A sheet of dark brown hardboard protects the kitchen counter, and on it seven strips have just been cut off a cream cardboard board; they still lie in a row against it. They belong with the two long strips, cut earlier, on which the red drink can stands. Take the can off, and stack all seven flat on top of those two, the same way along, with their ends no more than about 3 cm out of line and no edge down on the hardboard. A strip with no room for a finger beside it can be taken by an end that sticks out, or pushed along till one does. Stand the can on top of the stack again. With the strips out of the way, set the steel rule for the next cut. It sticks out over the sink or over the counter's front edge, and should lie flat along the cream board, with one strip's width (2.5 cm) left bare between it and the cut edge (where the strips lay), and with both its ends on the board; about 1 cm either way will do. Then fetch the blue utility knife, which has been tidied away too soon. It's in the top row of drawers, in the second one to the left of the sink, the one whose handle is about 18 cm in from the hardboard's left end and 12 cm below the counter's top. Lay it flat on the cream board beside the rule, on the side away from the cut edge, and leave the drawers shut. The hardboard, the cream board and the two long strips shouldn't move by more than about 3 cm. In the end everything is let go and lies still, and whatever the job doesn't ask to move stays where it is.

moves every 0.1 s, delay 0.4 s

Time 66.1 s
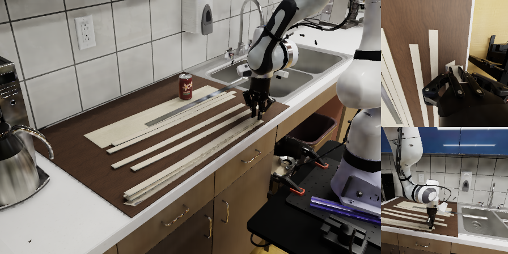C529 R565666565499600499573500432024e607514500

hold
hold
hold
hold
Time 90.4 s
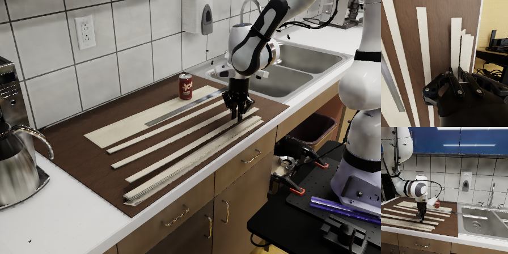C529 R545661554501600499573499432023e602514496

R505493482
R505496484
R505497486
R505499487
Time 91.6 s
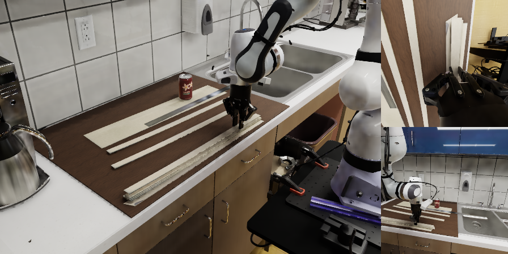C529 R545663544500600499574499432024e602512493

R503496495
R502495496
R501495498
R501496499
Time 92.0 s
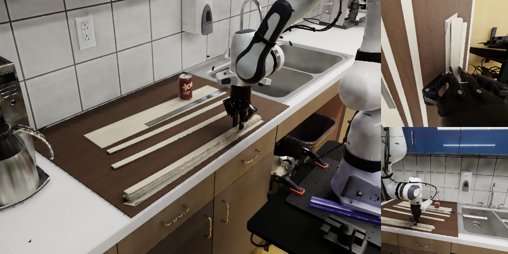C529 R545664543500600499574499432024e602512493

R501498500
hold
hold
hold
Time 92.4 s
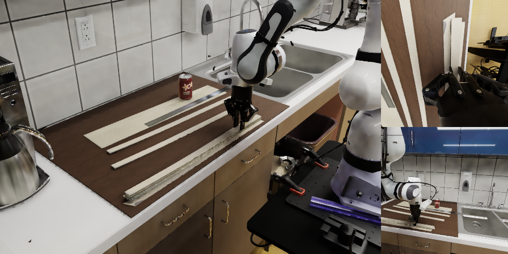C529 R546663543500600499574500432024e602512492

hold
R500501501499499499514
R500501500499499499514
R500501500499499499514
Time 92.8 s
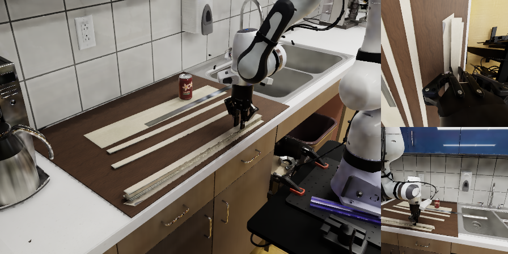C529 R546662542499600500573500432024e603511491

R500501500499499499509
hold
hold
hold
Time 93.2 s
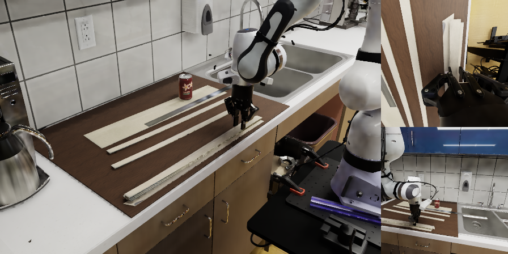C529 R546662542499600500573500432033e603511491

R499501502
R498501502
R498501502
R499501501
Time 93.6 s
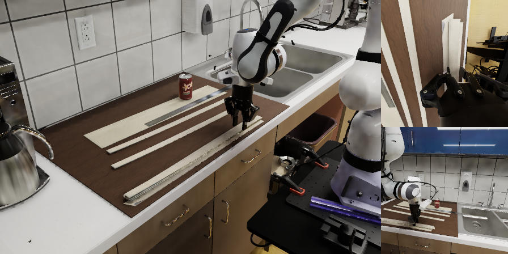C529 R546662542500600499573500432038e603511491

R497491507
R495480513501501500500
R490481526
R487486535501502500500
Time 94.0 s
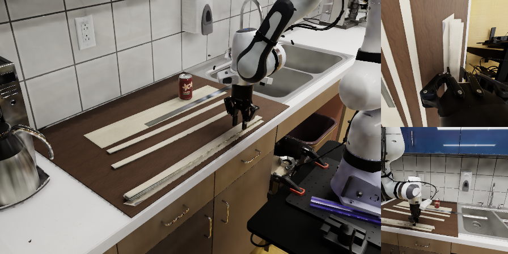C529 R546662542500600499574499432038e603511491

R485493541
R489500532500502500500
R489506535
R488509539500502499500
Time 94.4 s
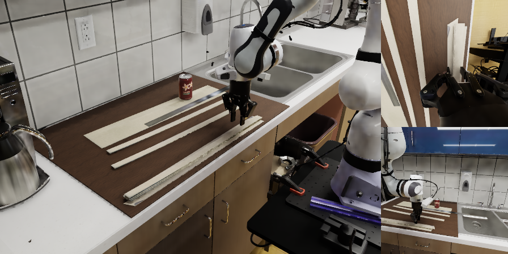C529 R544659547500600499573499432038e603511492

R487509542
R489508537
R490509533
R492510528
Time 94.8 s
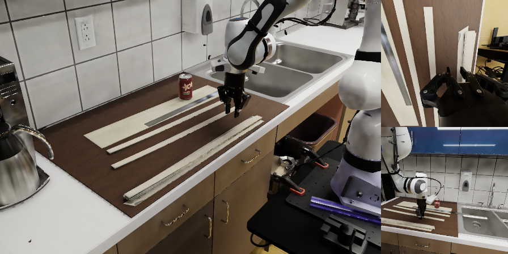C529 R540657557499600499572500430038e602514496

R493510524
R495510521501500498500
R496508518
R497507516
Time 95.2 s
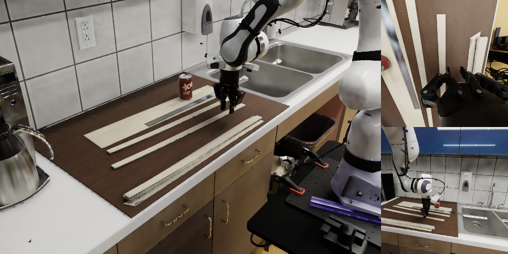C529 R536659567499600499571500429038e599518503

R497506515
R498505513502500499500
R498505513
R499505512
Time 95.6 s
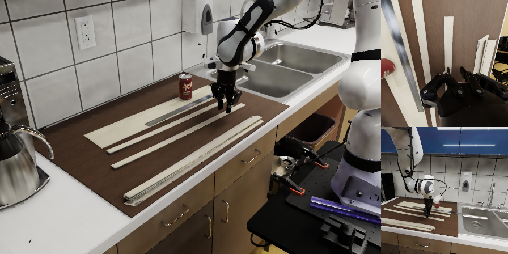C529 R534661572499600498570499429038e598521507

R500504509
R501503507
R501502505
R502501504
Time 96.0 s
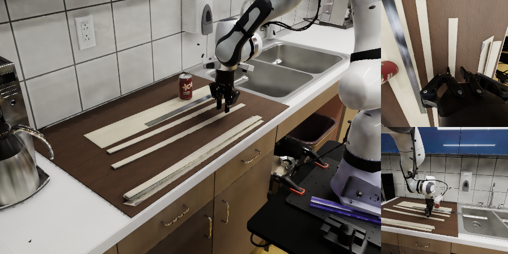C529 R533662575499600498570499428038e597523509

R502501504
R502501503
hold
hold
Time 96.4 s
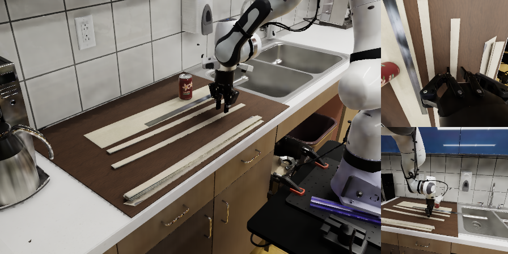C529 R533663576499600498570500428038e597524510

hold
hold
hold
hold
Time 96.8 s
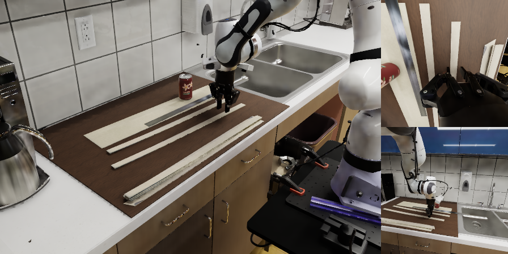C529 R534663577500600499571500429038e596524510

hold
hold
hold
hold
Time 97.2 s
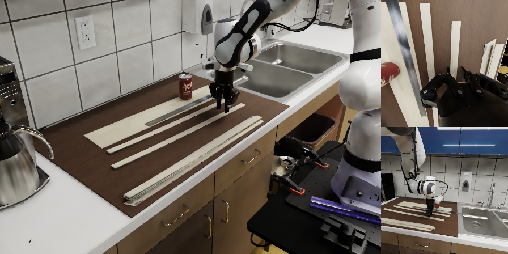C529 R533663577500600500571500429038e596524510

R499504499
R499507499
R499510499
R498511499
R498509500
R497509501
